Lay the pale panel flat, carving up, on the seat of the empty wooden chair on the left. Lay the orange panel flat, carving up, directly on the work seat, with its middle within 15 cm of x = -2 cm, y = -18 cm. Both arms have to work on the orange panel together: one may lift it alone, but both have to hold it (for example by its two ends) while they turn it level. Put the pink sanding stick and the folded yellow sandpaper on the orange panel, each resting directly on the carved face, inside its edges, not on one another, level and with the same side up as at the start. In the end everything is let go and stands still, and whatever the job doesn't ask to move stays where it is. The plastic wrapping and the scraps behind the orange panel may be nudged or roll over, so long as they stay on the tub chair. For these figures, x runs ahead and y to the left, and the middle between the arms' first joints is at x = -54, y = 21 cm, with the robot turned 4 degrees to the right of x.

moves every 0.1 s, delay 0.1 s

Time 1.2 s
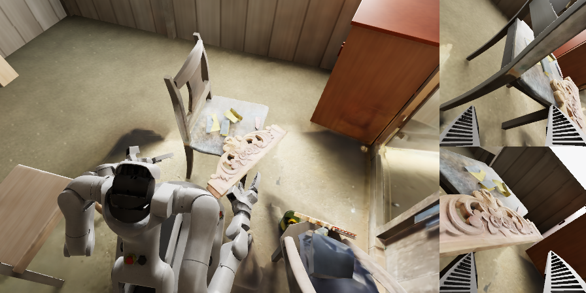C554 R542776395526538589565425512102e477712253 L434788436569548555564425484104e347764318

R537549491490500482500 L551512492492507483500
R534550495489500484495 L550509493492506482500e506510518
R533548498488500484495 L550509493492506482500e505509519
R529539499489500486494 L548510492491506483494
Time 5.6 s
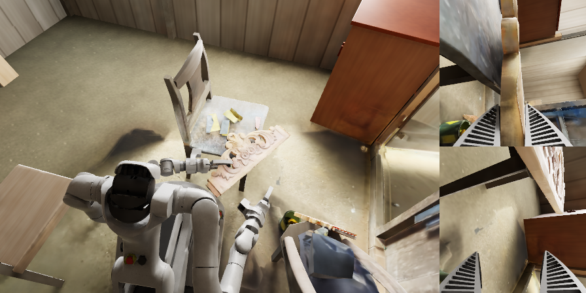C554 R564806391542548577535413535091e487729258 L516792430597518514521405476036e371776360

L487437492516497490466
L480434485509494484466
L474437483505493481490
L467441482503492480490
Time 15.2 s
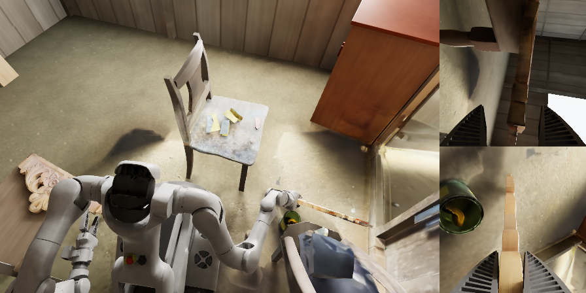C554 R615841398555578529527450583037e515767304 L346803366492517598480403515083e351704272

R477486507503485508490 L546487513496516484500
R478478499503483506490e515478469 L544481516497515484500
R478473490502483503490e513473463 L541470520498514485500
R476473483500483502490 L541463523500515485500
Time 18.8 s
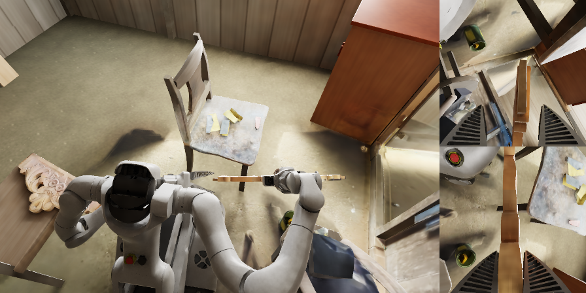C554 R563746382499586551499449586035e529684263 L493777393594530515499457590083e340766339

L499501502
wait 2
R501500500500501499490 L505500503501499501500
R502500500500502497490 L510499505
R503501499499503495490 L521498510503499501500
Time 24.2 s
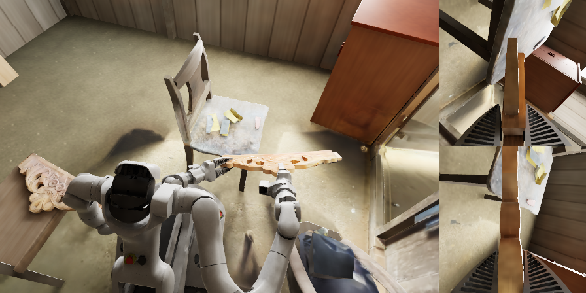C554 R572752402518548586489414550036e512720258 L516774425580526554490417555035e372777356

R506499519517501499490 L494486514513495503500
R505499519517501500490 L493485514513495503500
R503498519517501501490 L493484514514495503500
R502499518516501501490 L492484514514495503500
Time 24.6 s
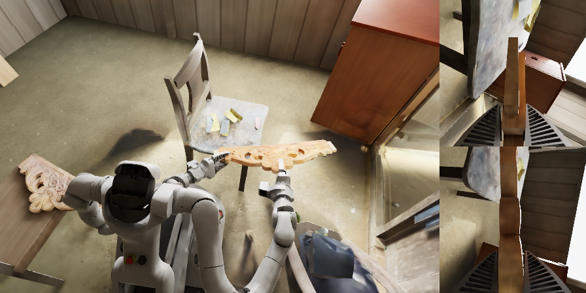C554 R573753408519531593490406533036e507733262 L513769430575520563490409540035e373777356

R501499518516501501490 L492485513514495503500
R501499518517501502490 L492485512514495504500
R500500517517501503490 L491485511514496504500
R499501517517501503490 L491485510514496504500
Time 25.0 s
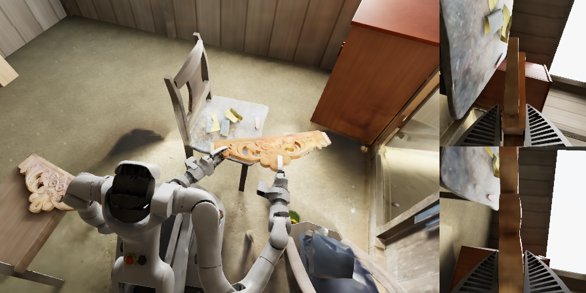C554 R573755415519511598492401513036e502745269 L509764435569511571494403521035e373777357

R497501517515501503490 L490486509513496504500e498500497
R497501516514501504490 L490488507512496503500e498500496
R497501513512500503490 L492491505509497503500
R498502511510500503490 L494493504508498503500
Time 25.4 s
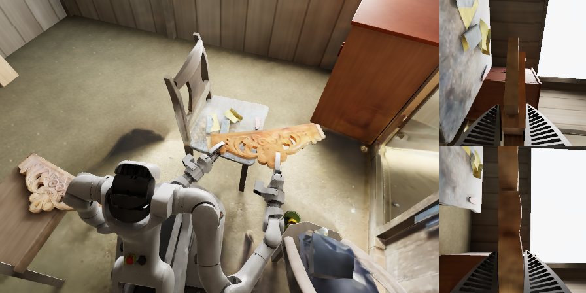C554 R571757420519494598497400495036e498755276 L505760439565503576498400505035e372777357

R498500508507500502490 L496494502505499502500
R499498506504500501490 L497495501504499501500
R500496503 L499496500
R500496501 L500496500
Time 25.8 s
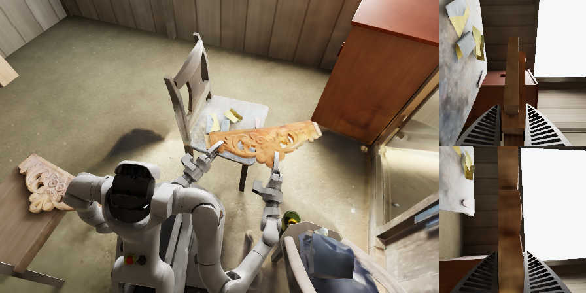C554 R571758422519490598499401490037e497758280 L504760439564501577501400501035e371776357

R500496501 L500496500
R500496501 L500496500
R500497501 L500496500
R500498500 L500498500
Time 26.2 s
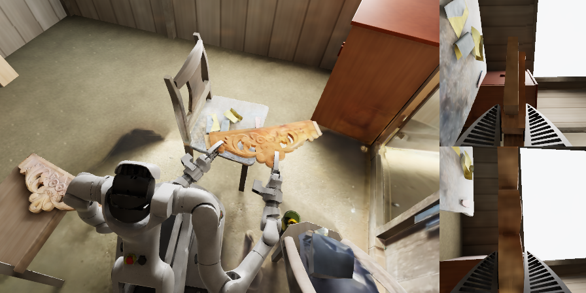C554 R571758423519489598499401489037e497758280 L504759439564500577501400500035e371776357

hold
hold
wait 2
L500499500500500499538
L499499499500500500538
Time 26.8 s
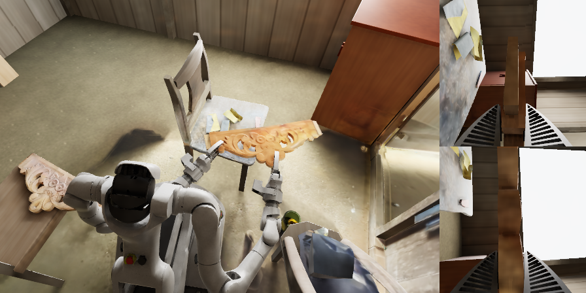C554 R571758422520489597499401489037e497758280 L503758440563499577500400499048e371776357

L498503496499500500524
R497500501 L497503493
R497500501 L491504486
R497500501 L486503481
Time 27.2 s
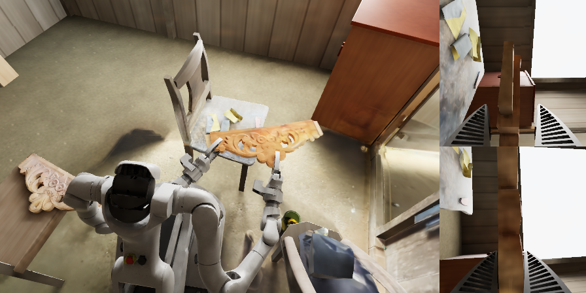C554 R571758422520489597499401489037e497758280 L501757438563499578499400499071e369776355

R498500501 L480505473
L476505468
R499508500 L476506469
R499518500 L478506473e475493473
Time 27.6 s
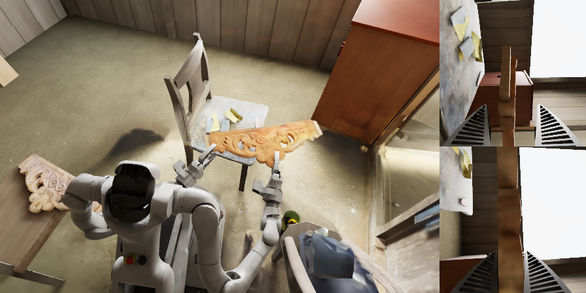C554 R571759422520489597499401489037e497759281 L493757427563498578499400499071e361775349

R496530503501498501490 L485506480e482495479
R492536506501496501490 L492507485
R483537513501492500490 L498505492
R477533518501489500490 L500503496
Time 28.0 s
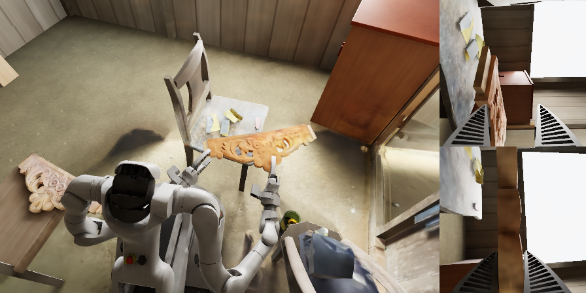C554 R567774424514489598500401489037e500761285 L488758422563499578499400499071e356774343

R476529519501488500490 L501503498
R479528517501489500490 L501503498
R485524513501492500490 L501503498
R490521510501494500490 L501503498
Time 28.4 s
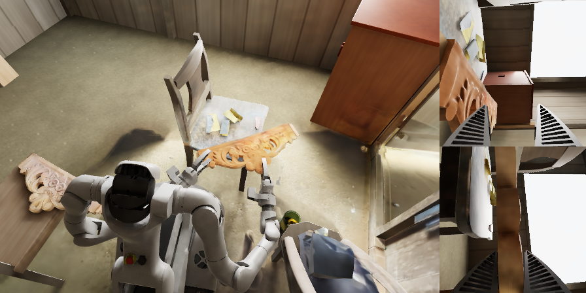C554 R557787431499489599502401489037e506764292 L488758422563499578499400499071e356774343

R496517506501497500490 L501503498
R499515504 L501502499
R501511502
R502508501e506500504
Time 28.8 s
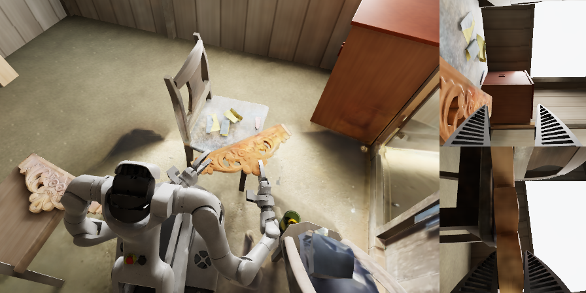C554 R556793432496489599502401489037e509766296 L488758421563499578499400499071e356774343

R502507501e506499502
R502506500
R503505500499500499540
R503504501499500499540
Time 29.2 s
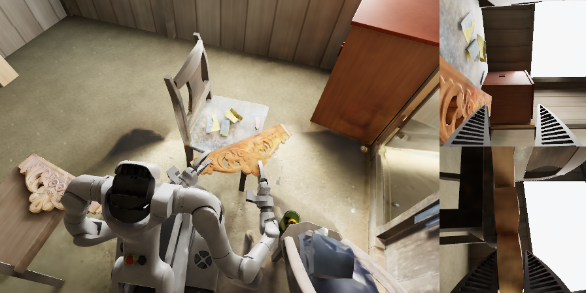C554 R556794432496487599503401488039e510766297 L488758421563499578500400499071e356774343

R502503501499500499540
R501506499499501499521
R501506499499501499512
R500505499499500500506
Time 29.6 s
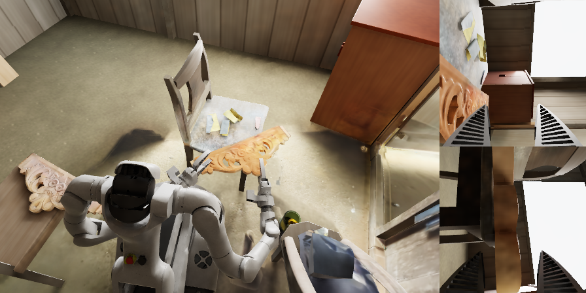C554 R556794433496487599502401487085e511766297 L488758421563499578500400499071e356774343

R500504500
R499503500
hold
hold
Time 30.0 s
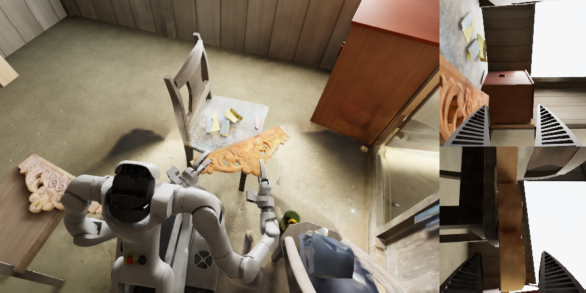C554 R557795433496488599502401488086e510766297 L488758421563499578500400499071e356774343

hold
R504499501499502500500
R508496501499503500500
R522495500497507500500
R532498498494511499500
R541504495490514499500
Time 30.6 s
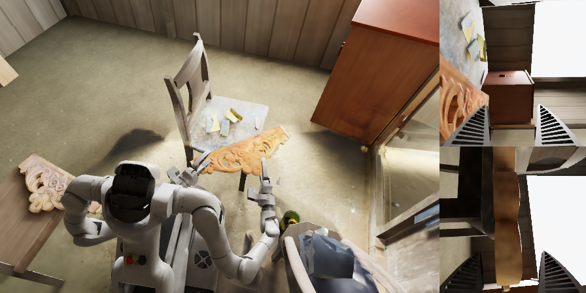C554 R563794434504493600501400493086e508766296 L488758421563499578500400499071e356774343

R547509492487516499500
R549503494487517502500
R547495498489517505500
R537478507494516509496
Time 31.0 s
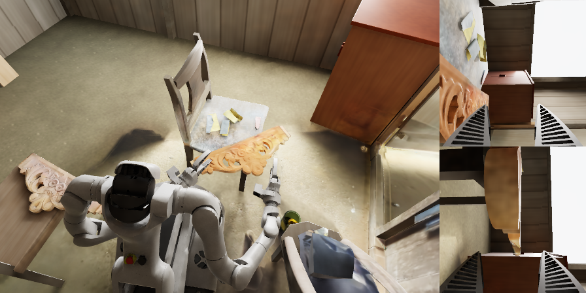C554 R581796433525511596504401511086e503766294 L488758421563499578500400499071e356774343

R530465514499515513500
R520456522503514518500e493510517
R515455525505512520500e496512524
R505461530505510523500
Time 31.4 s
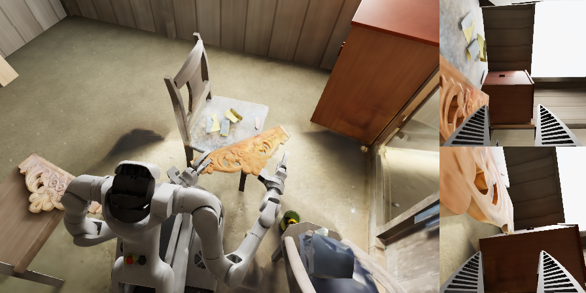C554 R590783440539520590529405508082e500770300 L488758421563499578500400499071e356774343

R500466532505509525500
R492474536505507526500
R487480537505505526500
R482487539505504527500
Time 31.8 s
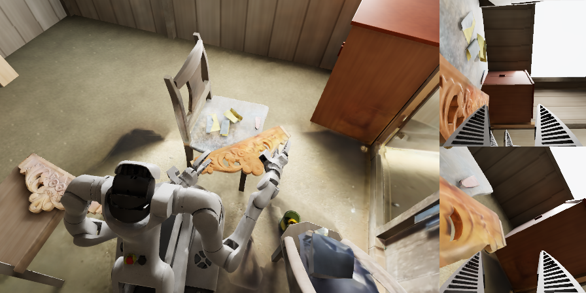C554 R587775453539530587561421500082e499775317 L488758421563499578500400499071e356774343

R480492541504504527500
R477497542503504526495
R477499542502504526495e505498555
R476504542501504527500e505494556
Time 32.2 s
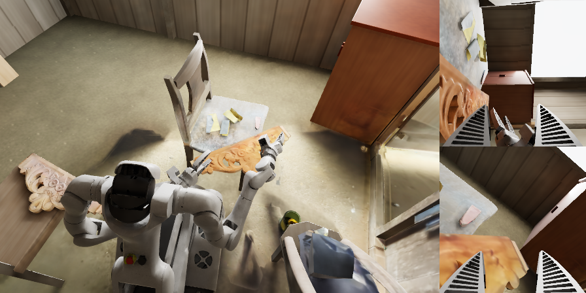C554 R577776469530541586586449494076e499776339 L488758421563499578500400499071e356774343

R475505543500505527500
R473507544499505526500
R473508544499505526500
R477508538499504521500
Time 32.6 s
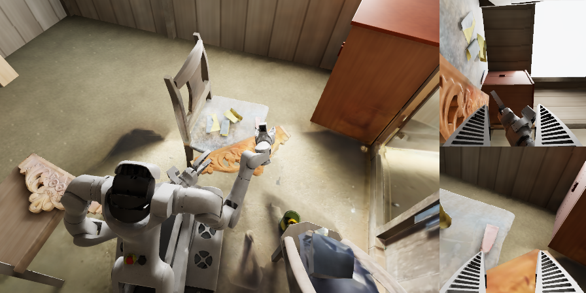C554 R567781486519551584598482489076e499772359 L488758421563499578500400499071e356774343

R479508534499503518500
R485506524499502512500
R490504515500501507500
R495502507500501504500
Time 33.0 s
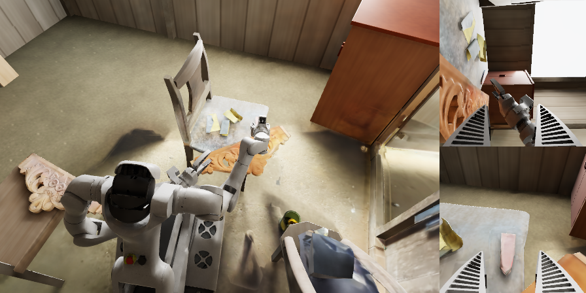C554 R561783495512555583599499486076e497766372 L488758421563499578500400499071e356774343

R498501502e495497506
hold
hold
hold
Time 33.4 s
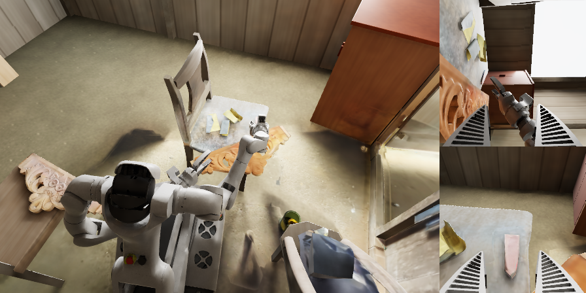C554 R560783496512555582599500486076e496765374 L488758421563499578500400499071e356774343

hold
hold
hold
hold
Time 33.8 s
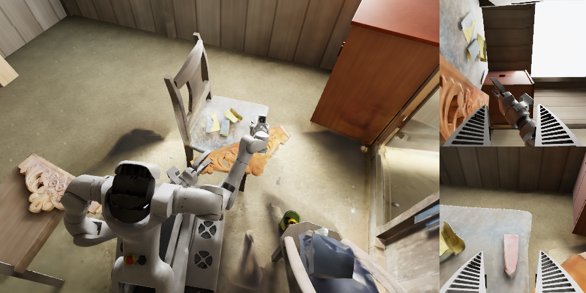C554 R560784496512555582599501485076e496765374 L488758421563499578500400499071e356774343

R501502504500500500494
R501505507500500499494
R502510514500500499490
R502513520501500500494
R502515521501500500494
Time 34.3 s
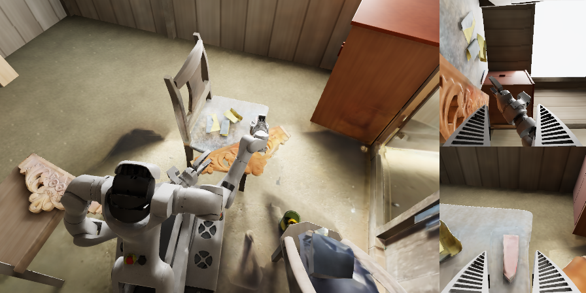C554 R561787501512555582599500485063e495764376 L488758421563499578500400499071e356774343

R501515519
R501514515
R501514513
R501512511
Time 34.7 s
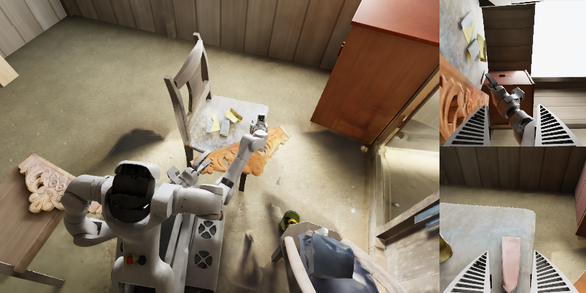C554 R562794507512555583599500486061e493762379 L488758421563499578500400499071e356774343

R501510509
R501506506
R501503504
R501501502500500500460
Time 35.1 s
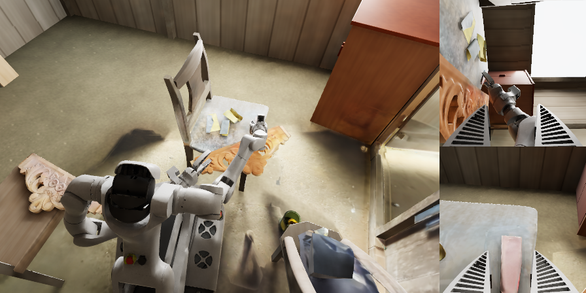C554 R562797510512555583599500486051e493761380 L488758421563499578500400499071e356774343

R501500501500500500460
R501500500500500500460
R501500500500500500472
R501500500500500500472
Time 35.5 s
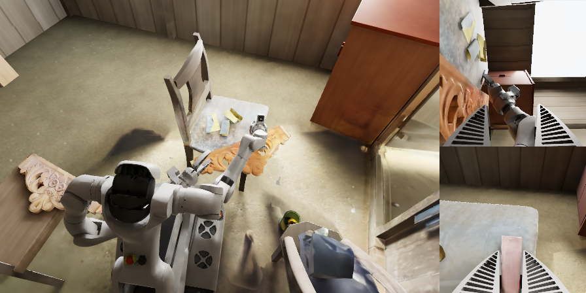C554 R562797510512555583599500486030e493761381 L488758421563499578500400499071e356774343

R501500500500500500472
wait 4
R499495502
R497489503501499500490
R498477497
R499467490501497499490
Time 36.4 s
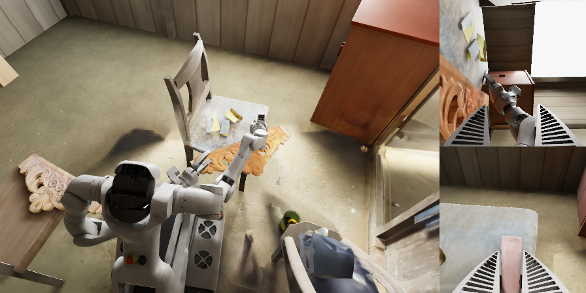C554 R561793510511554583599501487030e495761380 L488758421563499578500400499071e356774343

R505470472
R510479456
R510493446
R511500443499502500490
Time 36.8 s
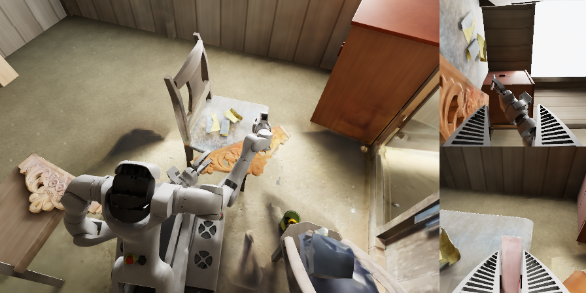C554 R564781497509553585599500489030e499765373 L488758421563499578500400499071e356774343

R509506442
R507510443498502500490
R505513450
R503515456498501500490
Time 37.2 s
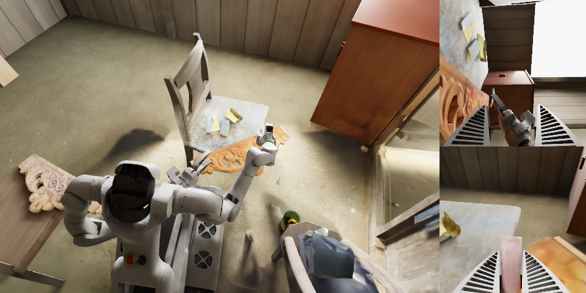C554 R568783476512553584599500486030e499771360 L488758421563499578500400499071e356774343

R499519468
R496521479498501500490
R495517491
R496512497e497502491
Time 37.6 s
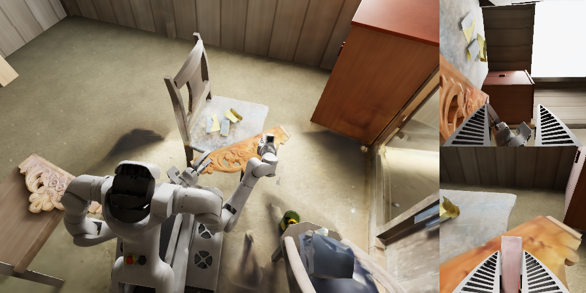C554 R567789467512555583599500485030e497774352 L488758421563499578500400499071e356774343

R497507499e501502494
R498505499
R498502499
R497502500
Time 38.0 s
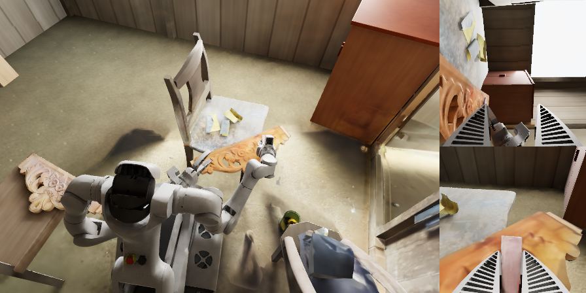C554 R568790467513555583599499485030e497775351 L488758421563499578500400499071e356774343

R497502500
R497502500
R498502499
hold
hold
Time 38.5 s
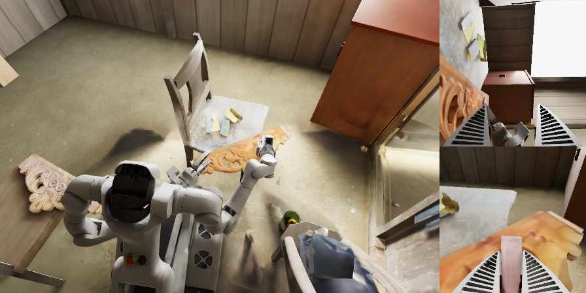C554 R567791467513555582599499485030e497775351 L488758421563499578500400499071e356774343

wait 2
R500500500500500501526
R500500500500500501526
R502495498501500500526
R504491495501501500506
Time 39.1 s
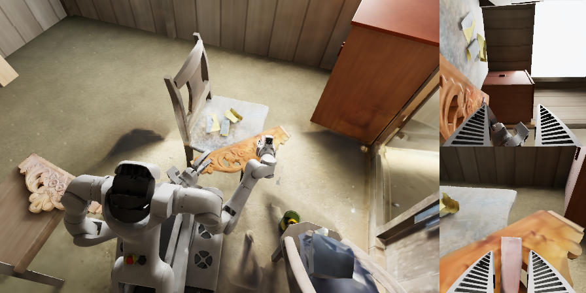C554 R567790466513555583599500485055e498775351 L488758421563499578500400499071e356774343

R503480498501499499500
R500472502502496499500
R489474521501490499506
R478481539500484500506
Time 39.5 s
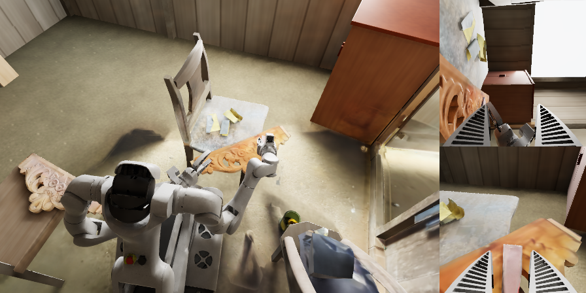C554 R565783469507554584600500491057e504773352 L488758421563499578500400499071e356774343

R474489549500481500506e539484522
R477491551500482499500e538481523
R481495548500483498500
R481493548501483498500
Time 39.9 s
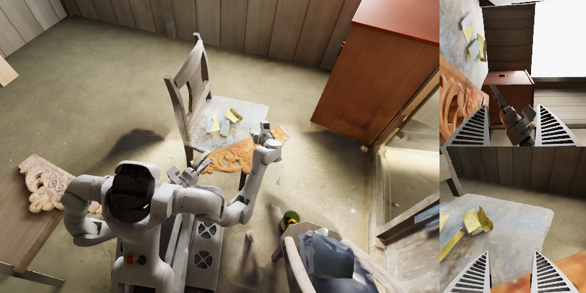C554 R552782488485555582598501518061e516767361 L488758421563499578500400499071e356774343

R478493546501483499505
R477492544502484500505e524471530
R478493541503486501505e521471528
R487495538502489500500
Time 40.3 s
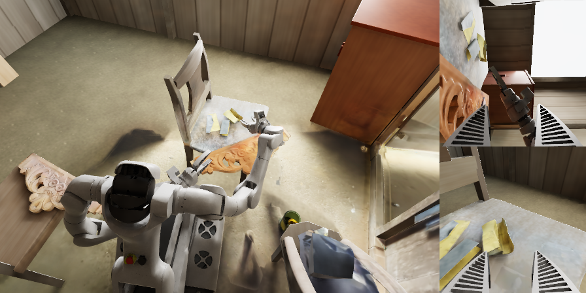C554 R540782505465554577591501541066e522757373 L488758421563499578500400499071e356774343

R487495533503491500505
R485493528503492501500
R487496519502495501505e504486513
R491495514502497501500e505491506
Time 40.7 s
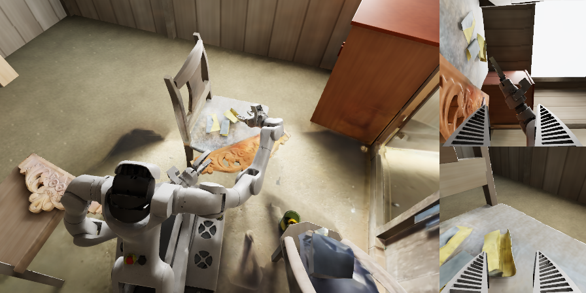C554 R532782515456551573586501551070e524750382 L488758421563499578500400499071e356774343

R503497506
R503496503
R502496502
R502497502
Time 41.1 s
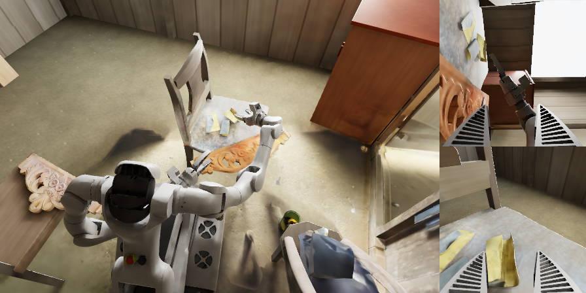C554 R533782516456551574586501551071e525748383 L488758421563499578500400499071e356774343

R501497501
R500498501
hold
hold
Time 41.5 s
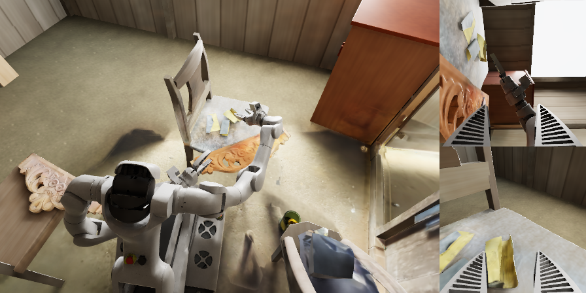C554 R533782517456551574586500551071e525748383 L488758421563499578500400499071e356774343

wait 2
R499502502500500500493
R499503504500500500493
R496507508501500500475
R494511512501500500480
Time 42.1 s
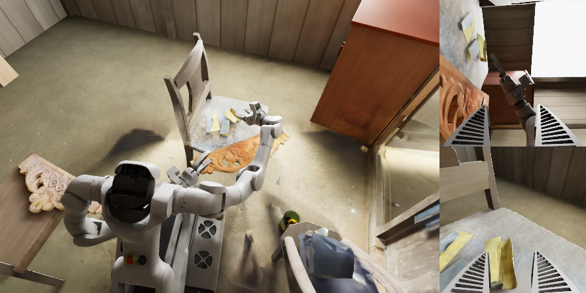C554 R533783518456550574586500551052e524747384 L488758421563499578500400499071e356774343

R492514513500500500481
R493513513500500500492e497493509
R493512513e498493508
R497511512
